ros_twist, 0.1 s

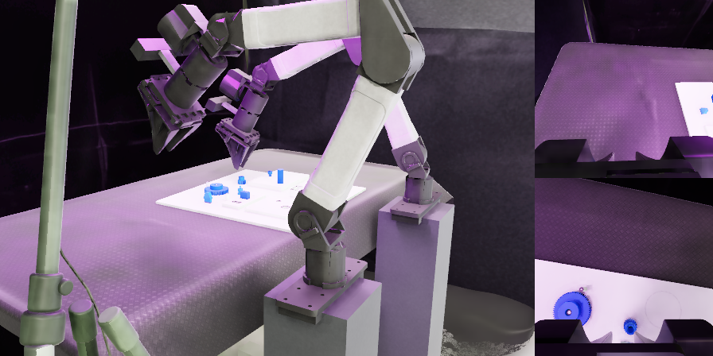R 453 -170 64, 47 9 -88, 16 -99 -1, 28. L 311 266 199, 75 -1 -67, 0 -100 1, 28. Camera -328 951 382, 51 -82 -25, -85 -53 0

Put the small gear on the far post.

right_twist: {linear: {x: 0.000, y: -0.008, z: -0.025}, angular: {x: 0.00, y: 0.03, z: 0.00}}
right_gripper: {position: 0.030}
left_twist: {linear: {x: 0.000, y: 0.000, z: 0.000}, angular: {x: 0.00, y: 0.00, z: 0.00}}
left_gripper: {position: 0.027}
